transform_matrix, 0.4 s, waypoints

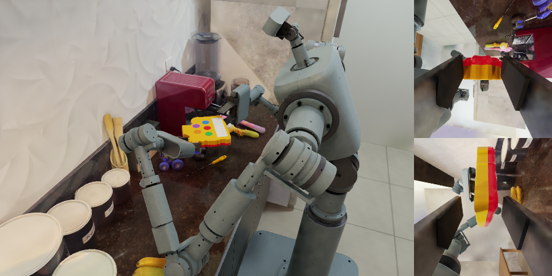R 320 -26 305, 24 97 0, 1 0 -100, 52. L 360 176 304, -21 -83 -51, 97 -24 -1, 48. Camera -27 995 948, 31 -77 -56, -93 -37 0
right matrix: 0.971 0.008 0.241 0.320 -0.241 -0.003 0.971 -0.026 0.008 -1.000 -0.001 0.305; gripper: 0.052
left matrix: 0.116 0.971 -0.209 0.360 0.496 -0.239 -0.835 0.176 -0.860 -0.007 -0.510 0.304; gripper: 0.048

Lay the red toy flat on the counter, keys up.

right matrix: 0.970 0.008 0.241 0.315 -0.241 -0.004 0.970 -0.045 0.008 -1.000 -0.002 0.305; gripper: 0.060
left matrix: 0.123 0.969 -0.212 0.357 0.493 -0.245 -0.835 0.176 -0.862 -0.002 -0.508 0.306; gripper: 0.003
